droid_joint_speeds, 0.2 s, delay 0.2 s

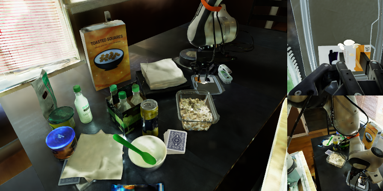R joints -24 38 -9 -123 15 159 16, 457 -313 15, 0 1 -100, 87 49 0, 31. Camera 206 496 533, 49 -63 -60, -81 -58 -5

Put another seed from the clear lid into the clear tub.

[0.06, -0.01, -0.05, -0.02, -0.04, -0.01, 0.05, 0.77]
